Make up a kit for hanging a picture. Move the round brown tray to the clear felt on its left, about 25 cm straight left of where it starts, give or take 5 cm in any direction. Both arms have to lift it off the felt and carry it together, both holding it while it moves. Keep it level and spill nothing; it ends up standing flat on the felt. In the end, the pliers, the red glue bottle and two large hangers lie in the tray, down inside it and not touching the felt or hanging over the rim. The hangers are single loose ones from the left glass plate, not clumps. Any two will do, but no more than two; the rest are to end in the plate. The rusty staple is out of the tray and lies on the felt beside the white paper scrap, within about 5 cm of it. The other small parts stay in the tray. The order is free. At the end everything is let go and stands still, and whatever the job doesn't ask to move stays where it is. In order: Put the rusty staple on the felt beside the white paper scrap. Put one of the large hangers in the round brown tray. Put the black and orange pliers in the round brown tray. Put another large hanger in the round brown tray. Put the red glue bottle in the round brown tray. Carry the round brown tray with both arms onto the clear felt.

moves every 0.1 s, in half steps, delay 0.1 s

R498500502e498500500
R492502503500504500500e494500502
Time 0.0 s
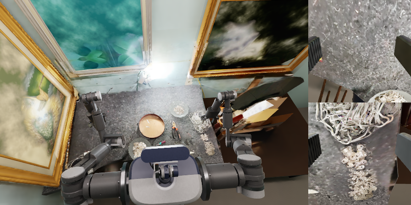C557 R600797391499600494600502506074e622765340 L391782380499600496571504571074e417757338

R481506507500510502500e488500503
R471508510498512502500e481500507
R463510514498516502500e475498510
R453510517498518504500e471498510
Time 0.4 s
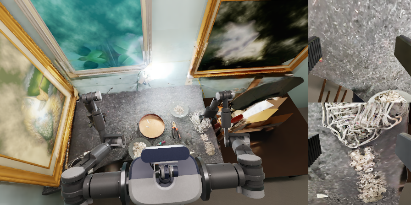C557 R595799393497600493600503495074e619765341 L391782380499600496571504571074e417757338

R443512518496522504500e465496512
R437514520496526504500e461494513
R430514521496526504500e457494513
R423514519496528502500e453492515
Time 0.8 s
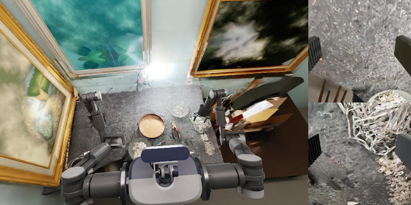C557 R582803397493599491597505475074e611764344 L391782380499600496571504571074e417757338

R417514518496530502500e451490515
R413514518494530500500e447488514
R409514516494532500500e445484516
R403512513496532500500e443484512
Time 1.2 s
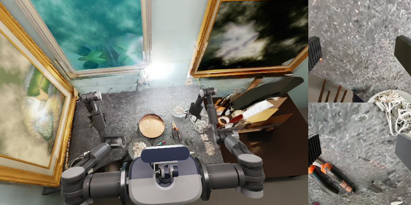C557 R564806402490599490587503450074e601761347 L391782380499600496571504571074e417757338

R403512509496532498500e441482512
R401512507494532496500e441478512
R401510505496532496500e441476512
R404508501498532496500e441476508
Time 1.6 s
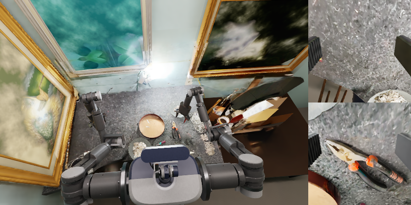C557 R544809404490599489570499428074e589757349 L391782380499600496571504571074e417757338

R406508498498532494500e441476506
R408508496498532494500e441472506
R412506494500530494500e444472504
R418504494501528492500e446472502
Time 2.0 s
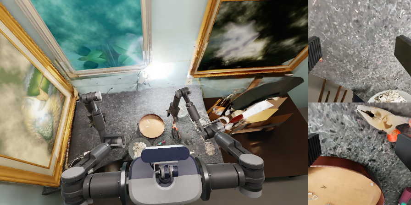C557 R525812404492599491548496412074e578752350 L391782380499600496571504571074e417757338

R424504493503528492500e448470500
R428502491504526494500e454474499
R435504490504524494500e456474497
R441502490504524494500e458474497
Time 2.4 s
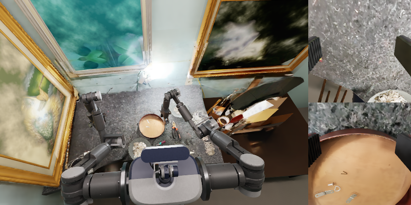C557 R510813403496600495527496404074e568747350 L391782380499600496571504571074e417757338

R449500490504520494500e462476497
R455500491504518494500e466478496
R460500491504516496500e470480496
R468500494504512498500e478486497
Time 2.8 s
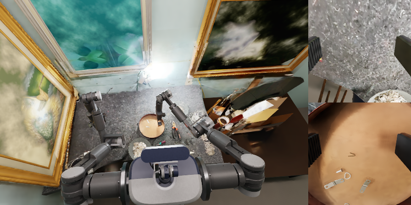C557 R501814401499600498511498401074e561742350 L391782380499600496571504571074e417757338

R476500496504510498500e482488497
R484500497502508498500e484490497
R490498497e490492497
R494498498e496496500
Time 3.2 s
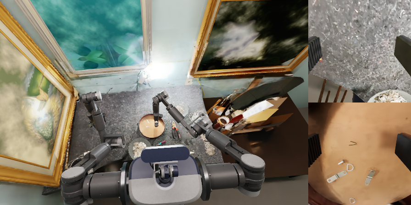C557 R497814401501600500505500400074e558741349 L391782380499600496571504571074e417757338

hold
hold
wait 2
R496504504500490500495 L500500500500500500495
R491508507500480500495 L500500500500500500495
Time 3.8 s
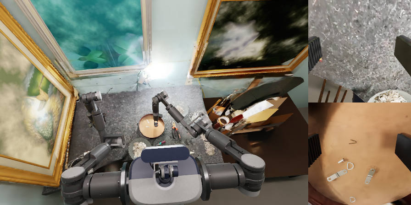C557 R497815401501600500508500400073e558739349 L391782380499600496571504571074e417757338

R492506505500484498492 L500500500500500500492
R492506503500488500492 L500500500500500500492
R492508503500490500492e503484510 L500500500500500500492
R496510504500492500492e505484512 L500500500500500500492
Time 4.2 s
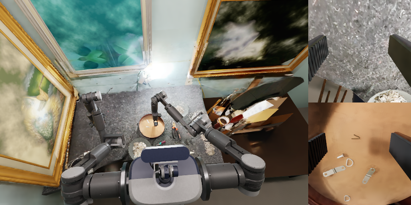C557 R494816401500600500519500402062e556737350 L391782380499600496571504571061e417757338

R501504508502492498492 L500500500500500500492
R502506504500496498492 L500500500500500500492
R500508500500500500492 L500500500500500500492
R500508500500500500492 L500500500500500500492
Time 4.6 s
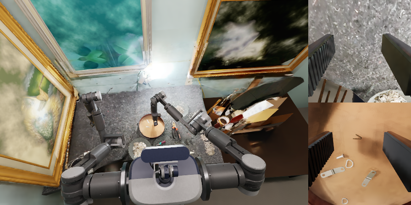C557 R494818403501600500522500402050e557735351 L391782380499600496571504571049e417757338

R500508500500500500492 L500500500500500500492e488504499
R500506500500500500492 L500500500500500500492e488504499
R500506500500500500492e506492506 L496500500500500500492
R500504500500500500492e507490509 L500500500500500500492
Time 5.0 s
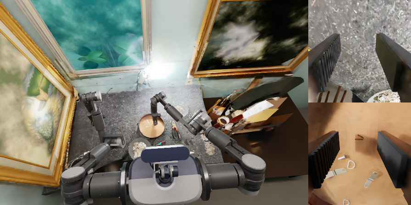C557 R493819402500600500522500402038e557735351 L391781381499600496571503571036e416757338

R504502504502498498492 L502500500500500500492
R502502502500500500492 L502500500500500500492
R500504500500500500492 L500500500500500500495
R500506500500500500493
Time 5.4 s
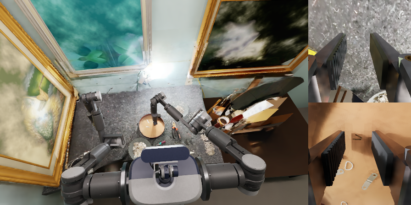C557 R494820403501600501522500402026e557734352 L391781381499600496571503571025e416757338

R500506500500500500495
R500504500
R500504500
R500504500
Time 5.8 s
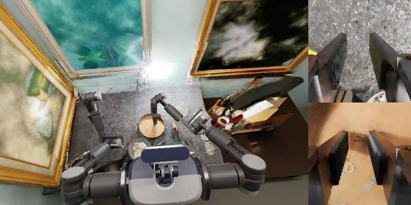C557 R494821403501600501522501402022e557734352 L391781381499600496571503571025e416757338

R500504500
R500504500e506492506
Re506492506
R504498504 Le490502499
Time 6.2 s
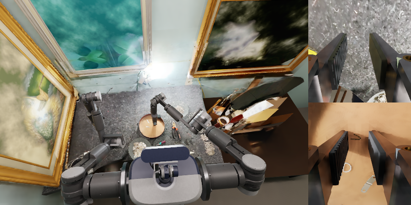C557 R493822402500600500522500403022e557734352 L391781381499600496571503571025e415757338

Le490502499
hold
hold
hold
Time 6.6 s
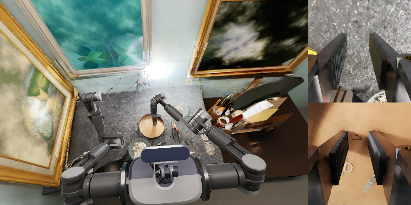C557 R494822402500600500522500403022e558733353 L391781381499600496571503571025e415758338

hold
R502502500
R504502502
R504502504
hold
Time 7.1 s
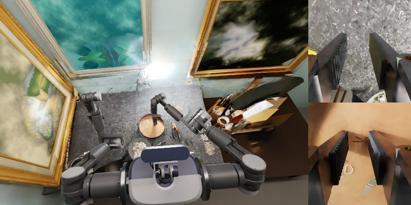C557 R494822403501600501522500402022e558733353 L391781381499600496571503571025e414758338

R502504500
R502504500
R500504500
hold
hold
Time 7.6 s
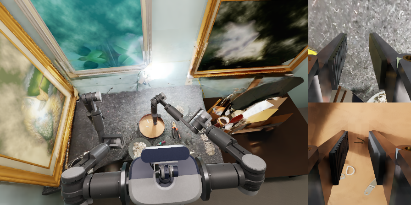C557 R494822403501600501522501402022e558733353 L391781381499600496571503571025e414758338

hold
hold
hold
R502498500
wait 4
R500500500500500500495
R500500500500500500495
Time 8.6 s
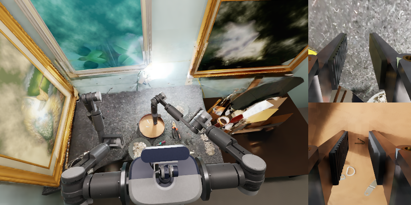C557 R495822403501600501522501402021e558733353 L391781381499600496571503571025e414758338

R500500500500500500492
R500500500500500500492
R500500500500500500493
R500500500500500500495
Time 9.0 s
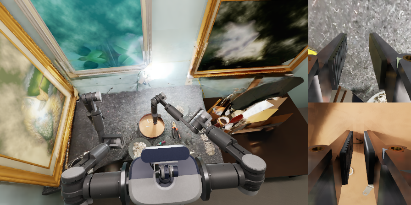C557 R494822403501600501522501402010e558733353 L391781381499600496571503571025e414758338

R500500500500500500495
R500500500500500500495
R500500500500500500495
R500488502500500500506
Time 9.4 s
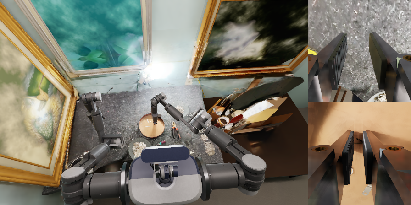C557 R494822403501600501522501402010e558733353 L391781381499600496571503571025e414758338

R500478500
R498476502
R498476502
R500474500
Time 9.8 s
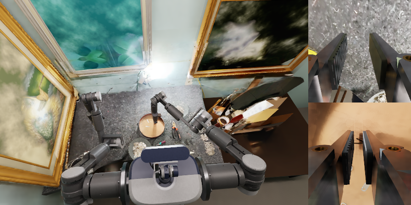C557 R495818403501600500522500402010e558732354 L391781381499600496571503571025e414758338

R500474502
R500474502
R500474502
R500486502
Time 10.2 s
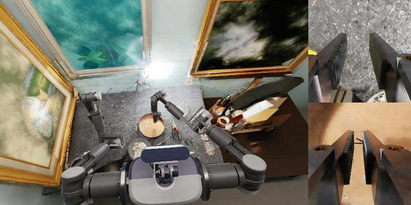C557 R495813403501600500522500403010e559731354 L391781381499600496571503571025e414758338

R498496502
Re504492506
hold
R504498502
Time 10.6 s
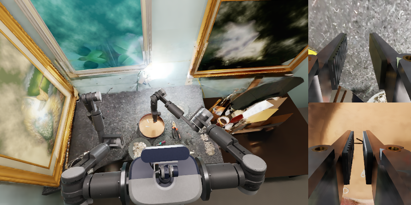C557 R494812403501600500522500403010e559730355 L391781381499600496571503571025e414758338

hold
hold
hold
hold
hold
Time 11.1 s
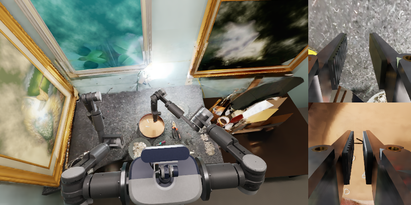C557 R495812403501600501522500402010e560730355 L391781381499600496571503571025e414758338

hold
R500496506502498500500e504498502
R504486522506492502500e517498511
R511472541514482505500e539496521
R519462551520474505500e560494530
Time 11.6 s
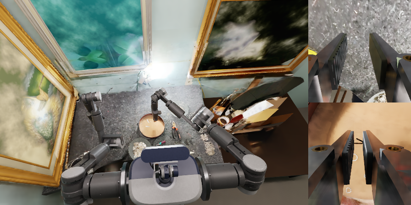C557 R495809407498600505529505404010e565729358 L391781381499600496571503571025e414758338

R529458552522466503500e576488535
R537460539522458501500e590482538
R551470514520450497500e604476537
R569486483515444493500e616470534
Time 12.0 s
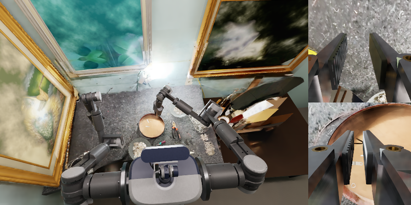C557 R500801413491598518558520421010e582726364 L391781381499600496571503571025e414758338

R590506448507442488500e622464528
R612524415499442484500e625458521
R634538389489444481500e623452512
R651544366481450481500e622450502
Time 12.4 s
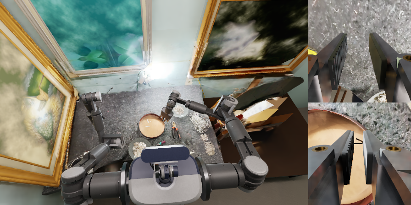C557 R521805394493599512588512454010e606718369 L391781381499600496571503571025e414758338

R662542353475456482500e615452494
R659534344471462484500e603456487
R648522354473472484500e587460484
R625510372475478488500e569466483
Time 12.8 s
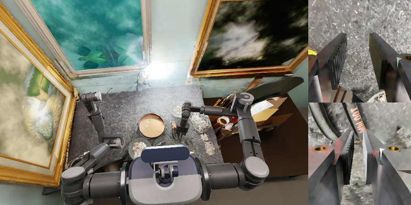C557 R553812360504600491598495481010e627709368 L391781381499600496571503571025e414758338

R593502400478484493500e553474486
R556498444488494495500e531486490
R521498481e510494497
R504500496
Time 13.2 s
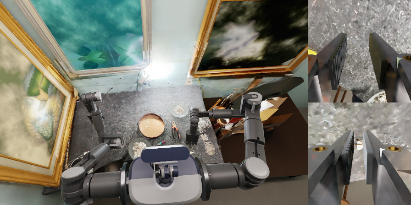C557 R565812347508598481599490489010e636705365 L391781381499600496571503571025e414758338

hold
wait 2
L504500502500502500500e500500500
L517502509502508502500e502504498
L537508519502518504500e504508494
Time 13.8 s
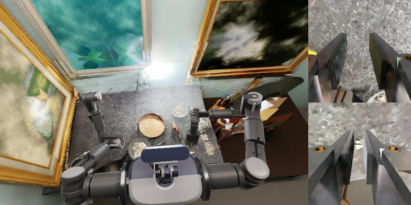C557 R565812347508598481599490489010e636705365 L393781381498600496572504569025e415758337

L559512522502528504500e505512492
L581518522502534504500e507514490
L601526517500540504500e511516487
L618532504496546504500e513516487
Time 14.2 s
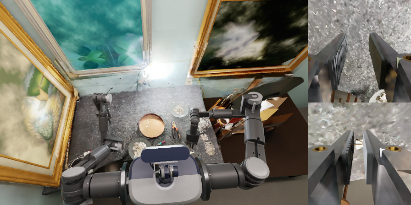C557 R565812347508598481599490489010e636705365 L410785386495600499587505549025e416761335

L633540485494548504500e515518485
L641548463492550501500e517522481
L644554442490552499500e517522479
L640556419486550501500e520522477
